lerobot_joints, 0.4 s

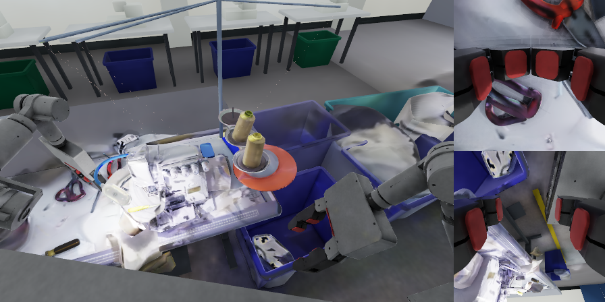R joints 136 -88 60 99 51 -119 -36, 432 -180 86, -2 37 -93, -100 -4 1, 106. L joints -132 -64 108 -56 -28 88 21, 621 654 -9, 12 6 -99, -39 -92 -10, 1. Torso joints 578. Base. Head 8 45. Camera 134 7 774, 70 9 -71, 14 -99 1
{"right_j1.pos": 136.4, "right_j2.pos": -88.4, "right_j3.pos": 60.1, "right_j4.pos": 98.7, "right_j5.pos": 51.2, "right_j6.pos": -119.3, "right_j7.pos": -36.1, "right_grip.pos": 100, "left_j1.pos": -132.0, "left_j2.pos": -64.2, "left_j3.pos": 107.7, "left_j4.pos": -56.4, "left_j5.pos": -27.5, "left_j6.pos": 87.8, "left_j7.pos": 21.3, "left_grip.pos": 1, "t1.pos": 578.5, "forward.pos": 0.0, "left.pos": 0.0, "turn_left.pos": 0.0, "pan.pos": 8.1, "tilt.pos": 44.9}

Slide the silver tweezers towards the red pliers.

{"right_j1.pos": 136.4, "right_j2.pos": -88.4, "right_j3.pos": 60.1, "right_j4.pos": 98.7, "right_j5.pos": 51.2, "right_j6.pos": -119.3, "right_j7.pos": -36.1, "right_grip.pos": 100, "left_j1.pos": -133.6, "left_j2.pos": -64.4, "left_j3.pos": 108.1, "left_j4.pos": -52.6, "left_j5.pos": -27.1, "left_j6.pos": 84.5, "left_j7.pos": 22.4, "left_grip.pos": 0, "t1.pos": 578.5, "forward.pos": 0.0, "left.pos": 0.0, "turn_left.pos": 0.0, "pan.pos": 8.0, "tilt.pos": 44.9}
